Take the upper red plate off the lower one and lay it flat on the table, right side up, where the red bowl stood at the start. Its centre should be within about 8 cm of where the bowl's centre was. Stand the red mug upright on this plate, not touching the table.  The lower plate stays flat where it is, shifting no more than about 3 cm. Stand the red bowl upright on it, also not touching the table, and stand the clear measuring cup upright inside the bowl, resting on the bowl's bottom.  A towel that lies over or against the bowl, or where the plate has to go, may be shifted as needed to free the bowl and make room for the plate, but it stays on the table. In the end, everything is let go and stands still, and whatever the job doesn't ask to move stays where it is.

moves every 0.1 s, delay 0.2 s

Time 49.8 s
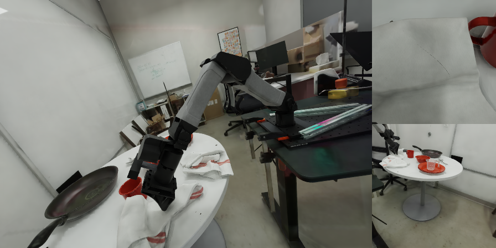C517 R450594331436576488485502599033

R515523523503500494500
R515523523503500494500
R516523523503500494500
R516522523503500494500
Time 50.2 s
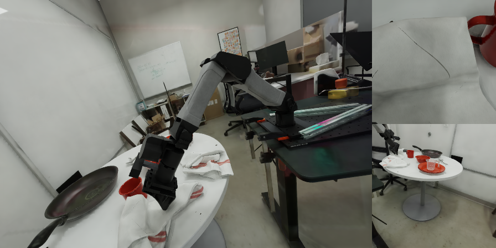C517 R450594332436576487484504599033

R516522523504500494500
R514522521504500494500
R512522519504500494500
R512522517503500494500
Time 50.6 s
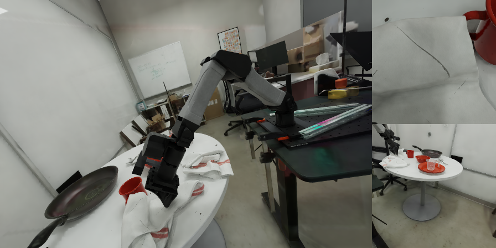C517 R451594334436576487484503599033

R512522517503500494500
R512522517503500494500
R512522517503500495500
R511521516503500495500
R510521513504500495500
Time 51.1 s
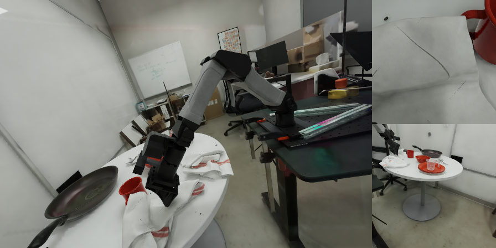C517 R452594335436576487484504599033

R509520511504500495500
R509519509504501495500
R509519509504501495500
R508518508503501495500
